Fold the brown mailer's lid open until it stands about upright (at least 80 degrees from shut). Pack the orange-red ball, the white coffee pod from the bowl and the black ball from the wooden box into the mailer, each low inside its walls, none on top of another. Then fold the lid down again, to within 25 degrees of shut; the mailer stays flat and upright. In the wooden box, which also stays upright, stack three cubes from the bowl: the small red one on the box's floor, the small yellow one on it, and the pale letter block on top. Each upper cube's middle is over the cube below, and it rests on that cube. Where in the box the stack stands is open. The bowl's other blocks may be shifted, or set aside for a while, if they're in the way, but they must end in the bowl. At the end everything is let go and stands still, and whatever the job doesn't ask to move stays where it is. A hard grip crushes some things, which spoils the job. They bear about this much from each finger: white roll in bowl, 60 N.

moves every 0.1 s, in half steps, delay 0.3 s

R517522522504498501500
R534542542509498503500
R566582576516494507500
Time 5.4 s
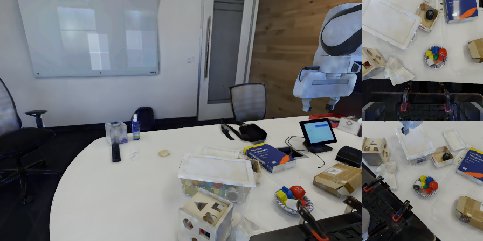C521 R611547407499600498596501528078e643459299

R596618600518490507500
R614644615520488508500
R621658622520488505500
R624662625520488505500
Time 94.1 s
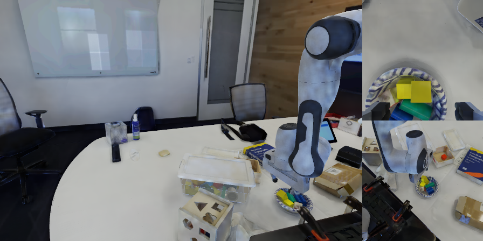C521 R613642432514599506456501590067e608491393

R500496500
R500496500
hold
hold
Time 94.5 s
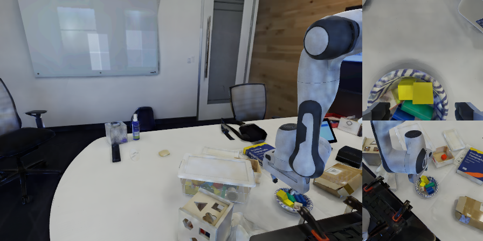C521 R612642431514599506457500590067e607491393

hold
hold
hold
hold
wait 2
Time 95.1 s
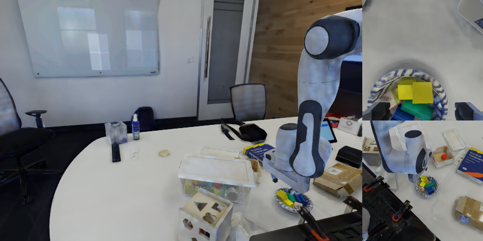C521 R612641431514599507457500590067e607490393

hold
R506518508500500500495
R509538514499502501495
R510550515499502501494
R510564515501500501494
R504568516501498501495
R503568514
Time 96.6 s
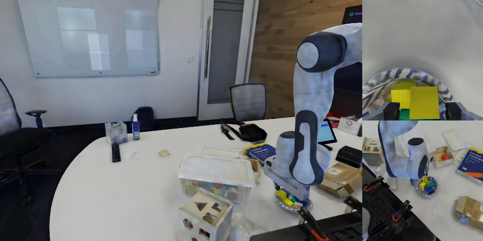C521 R615650432514599506458501591047e606499397

R496522507501500501494
R496520507501500501494
R496516504500500500494
R497510503500500500494
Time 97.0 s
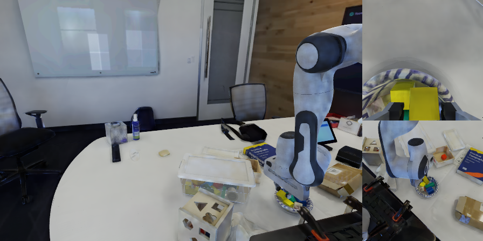C521 R615650432513599506458500591038e606499397

R496504501500500500495
R499498501500500500494
R499496501500500500494
R500496500500500500495
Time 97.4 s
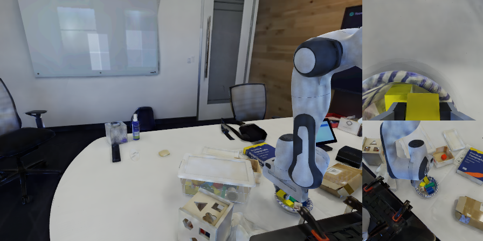C521 R615653432513599506458500591030e605502398

R500496500500500500495
R500472500500500500507
R500450500
R503420506499504504500
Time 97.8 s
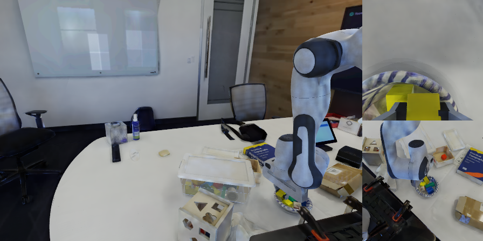C521 R614653432513599507458500591027e605502399

R504396507497508509500
R496394504493524524500
R487400502492536540500
R467432502491544550500
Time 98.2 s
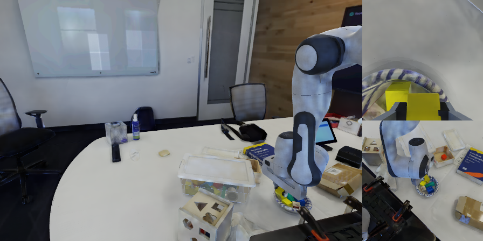C521 R613651434512599508458498591027e606500398

R452462503489546554500
R431492499489546554500
R412514495489546554500
R415540498491538544500
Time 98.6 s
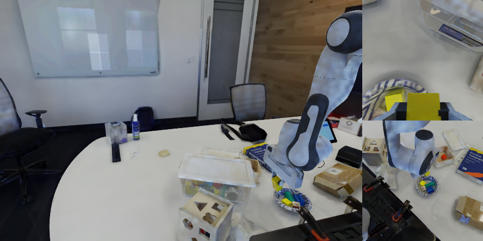C521 R608639438493600505479493598027e628490398

R425562505493530535500
R456550499496518524500
R482530493497510514500
R496510493499504507500
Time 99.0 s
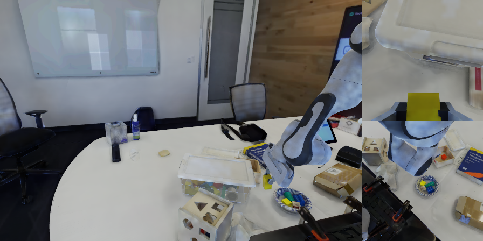C521 R597639438470595505503495600027e646496400

R501498496
R500494497
R499494496
R500494494
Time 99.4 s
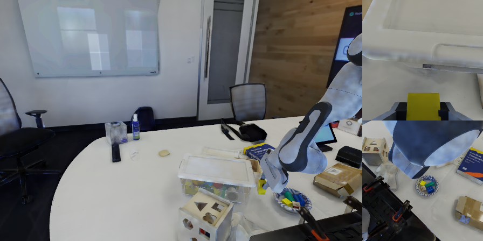C521 R593644438463593506510498599027e650504403

R503496494
R503496494
R503498491
R501498493
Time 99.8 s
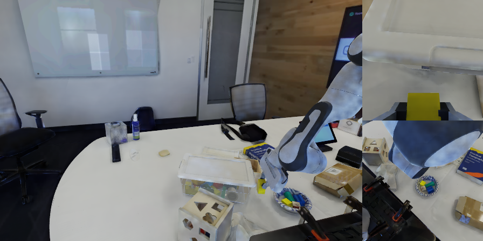C521 R593644438463593506510497599027e650504403

R501498493
R501498496
hold
hold
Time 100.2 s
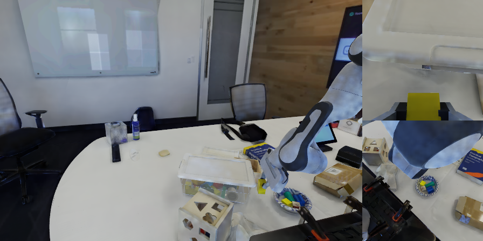C521 R593644438462592506511498599027e650504403

hold
hold
hold
hold
R499520504497498500500
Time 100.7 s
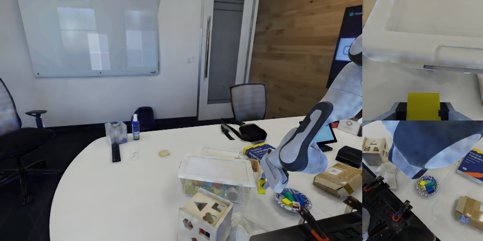C521 R593644438462592506510498599027e651504403

R496542507494498500500
R496552507494498500500
R496560510
R496562510
R499562510
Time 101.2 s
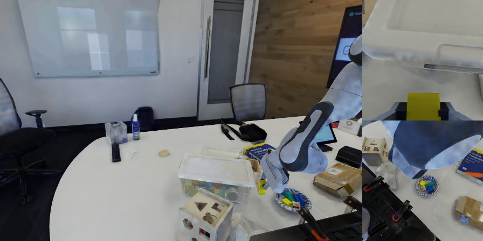C521 R593645437463593505509498600027e651504403

R499552510
R499540510
R497532509499500499517
R497526509499500499517
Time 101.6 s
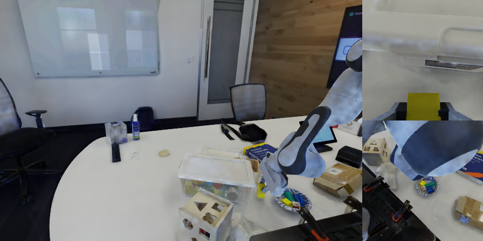C521 R593649437462592503509500600027e651509405

R497524509499500499511
R497524509
R497522506
R499518504
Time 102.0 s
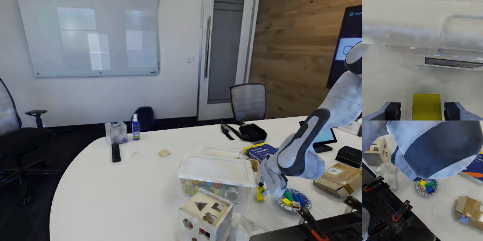C521 R593651438462592503509500600045e652511405

R497512503
R499504501
R503472494
R510440487
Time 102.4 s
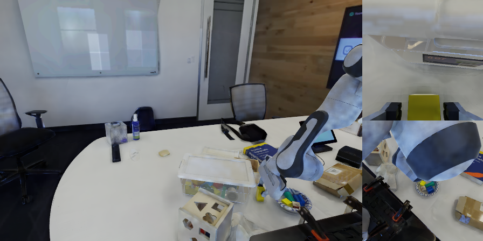C521 R593654438462592503509501600043e651513406

R520416483501488487516
R528396477503478475516
R558412464502468460508
R584436454504460450500
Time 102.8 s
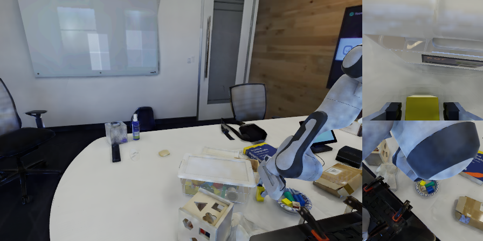C521 R593653439462593503508500600047e650512406

R608462441505456443500
R621478431505454443500
R601500440504464456500
R573514454504474470500
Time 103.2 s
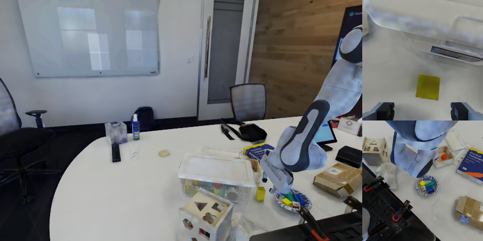C521 R599646437475597500494498600059e643500403

R538506470503486486500
R517496477503492494500
R508492483
R506488486
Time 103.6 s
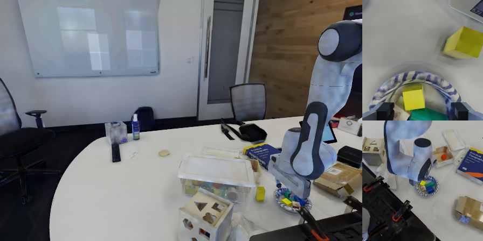C521 R615648430503600499472502596059e622494400

R506488486
R503488486
R503490486
R503490486
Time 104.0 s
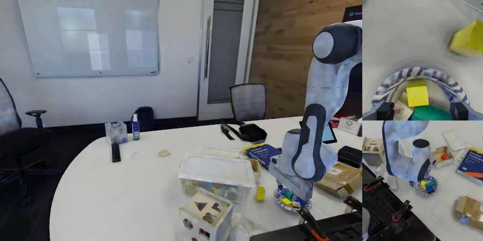C521 R617648429506600500470502595059e619495399

R503490486
R501490490
R500490497
R499490501
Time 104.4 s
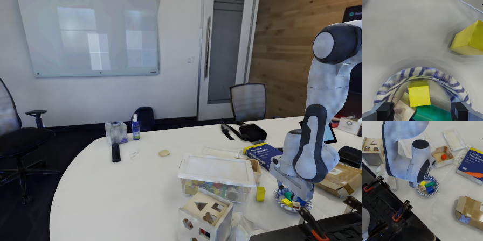C521 R617648428505600500470502595059e619495399

R500492503
R500496500
hold
hold
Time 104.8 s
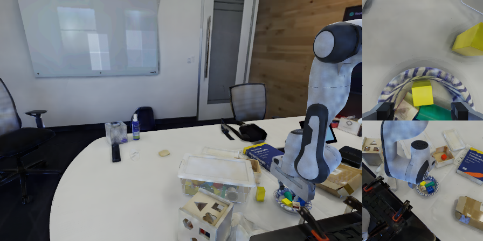C521 R617647427504600501470501595059e619494399

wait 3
R501522504500500500495
R501542507500498500495
R503556508500498500494
R502570510500500500494
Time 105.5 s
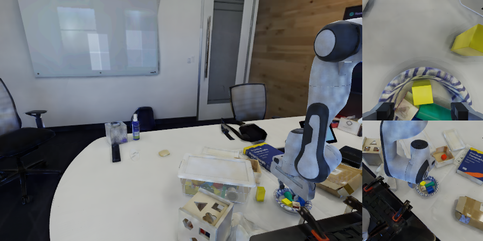C521 R617647427504600501470501595059e619494399

R500572511501500501495
R499570513501500501496
R499560513501500501494
R497550514
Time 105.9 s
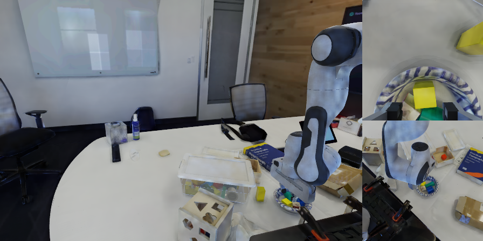C521 R618651426505600499469502595043e619497400

R496536513504502501505
R496528510
R494522509
R494520506
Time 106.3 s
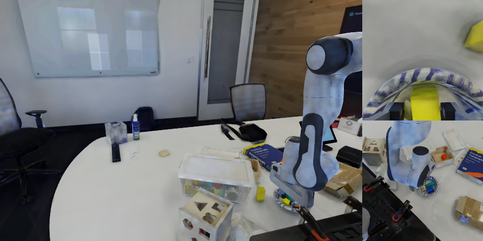C521 R618657426505600499469503595037e618503403

R494520506
R497520506
R497520506503502503495
R497520506503502503495
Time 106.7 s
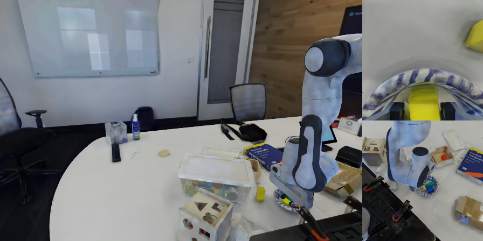C521 R618657427505600499469502595037e617504403

R497520506501502501494
R499520504501502501494
R499518504500500500495
R500518503500500500494
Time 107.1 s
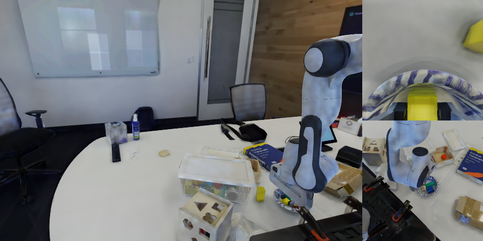C521 R618657427505600500469501595030e617504403

R500518503500500500495
R500518503500500500495
R500518503500500500507
R500518503
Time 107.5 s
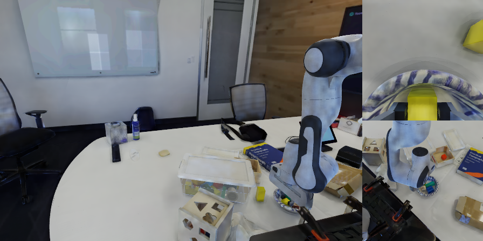C521 R618657427505600500469501595029e617504403

R500518503
R500518503
R500518503
R500518503
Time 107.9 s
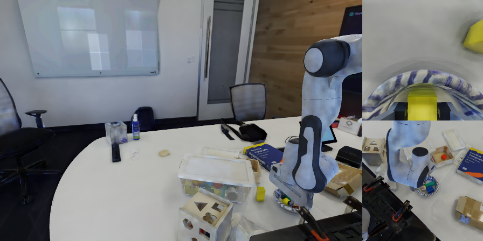C521 R618657427505600500469501595029e617504403

R500518503
R500518503
R500518503500500500514
R500518503500500500509
R499518501500500500505
R499516501
R499510504
R499504504
R499498504
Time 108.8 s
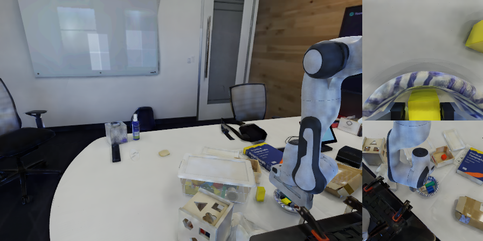C521 R618659427505600500469501595036e617506404

R499494504
R500468497
R500444492
R498420490500502500520
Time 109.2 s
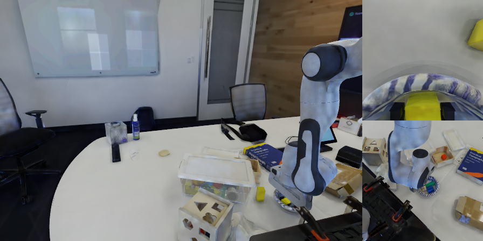C521 R618660427505600500469501595037e616507404

R497400486499502501520
R497400483497500500508
R500406480
R503436480493500499500
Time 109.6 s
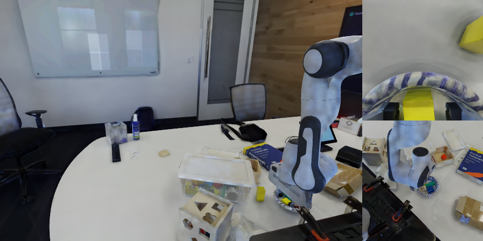C521 R617657429504600502469499595053e617504403

R503464480493498499500
R503482480494498500500
R503488480494498500500
R501490482494498500500
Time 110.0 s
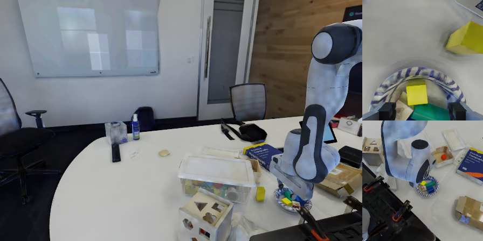C521 R617647429504600503470498595055e618495399

R503488483494498500500
R503488483494498500500
R503488483494498500500
R500488486
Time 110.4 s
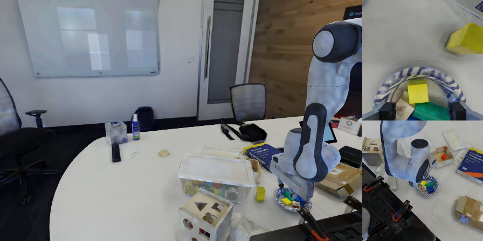C521 R617646429505600503470499595055e618494398

R500488492
R501488496
R501492499
hold
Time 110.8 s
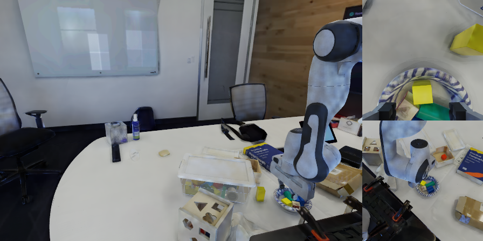C521 R617646427505600501470501595055e618493398

hold
hold
R500504500
R500504500
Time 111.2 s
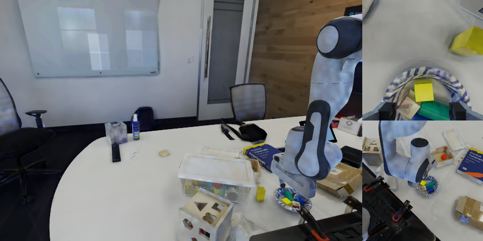C521 R617645427505600500470501595055e620492397

R500504500
R500504500
R501504501
R500504500
R500504500
R501504501
R501504501
R500504500
R501504501
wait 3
R500502503
R499502504
R497510511497506500495
R495518517490512499495
R496532516490512499494
R496542516494512500495
R497552509496510501494
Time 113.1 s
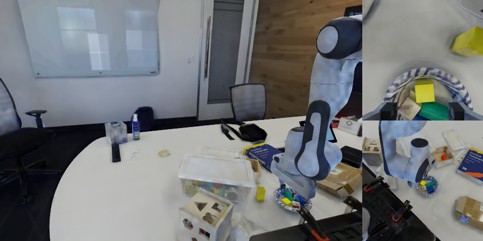C521 R617645427505600499470502595050e620492398

R497560503499510501500
R493560501499508501500
R492556503500508503500
R492544506501508501500
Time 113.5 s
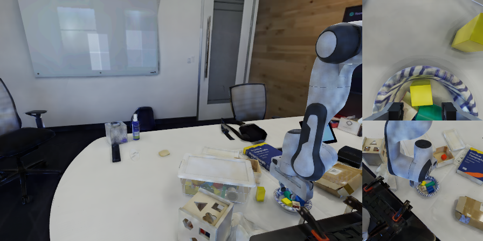C521 R618650428506600496471506596040e622496400

R492534506503508503500
R492522506503508503500
R493514504503508503500
R492514503501508501500
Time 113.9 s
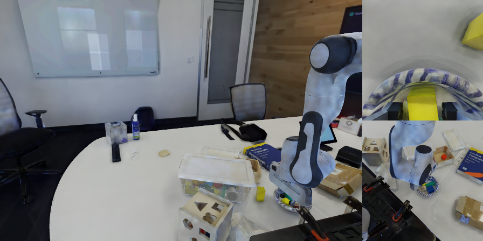C521 R618657428506600495471507596040e621503403

R493514501501508501500
R493514501501508501500
R493514501501508501500
R493514501501508501495
R493514501501508501495
R493514501501508501494
R494514503501508501494
R493514501501508501495
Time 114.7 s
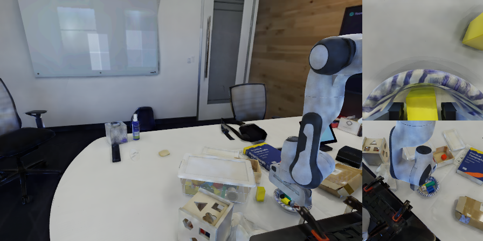C521 R618658428506600495471507596036e621503404

R494514503501508501494
R494514503501508501495
R494514503501508501495
R493514501501508501507
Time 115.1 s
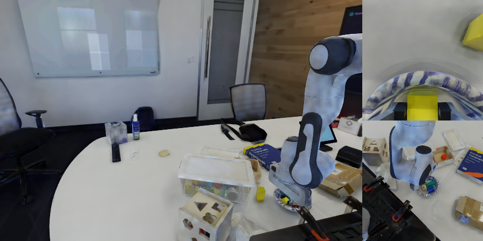C521 R618658428506600495471507596030e621503404

R494514503501508501500
R493514501501508501500
R493514501501508501500
R494514500501508501500
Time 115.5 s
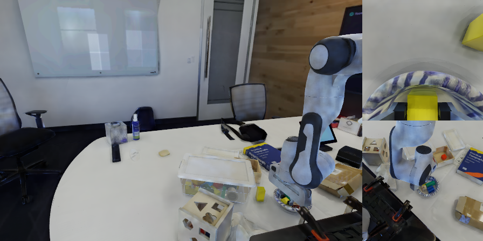C521 R618658428506600495471507596030e621503404

R494514500501508501500
R494514500501508501500
R494514500501508501500
R489488497501508501500
R483462495501508501500
R475426500501500501500
R468392505501494501500
R462382536500476500500
R462384564500458500500
R463406606500446500500
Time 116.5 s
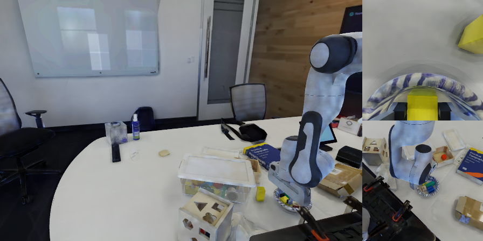C521 R616655429505600496471506595030e621501403

R465428639500440500500
R465450662499436499500
R462464670499434499500
R454476673500432500500
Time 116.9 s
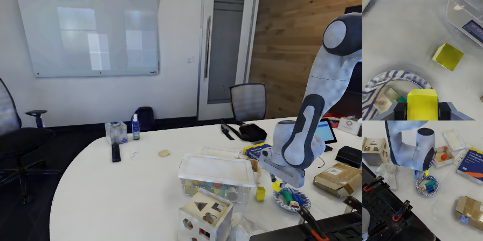C521 R609641440506600497451505587030e625491398

R442490673499432501500
R432510666499432501500
R425524659499432501500
R438560626499450501500
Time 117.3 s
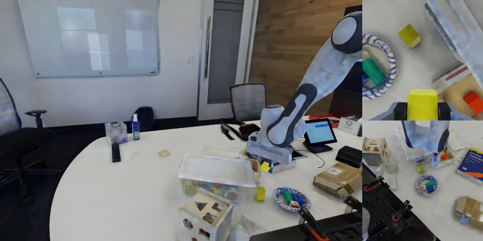C521 R604633464507600500425505565030e631493400

R451590598499470501500
R472602557497486500500
R482600530497492500500
R487566519
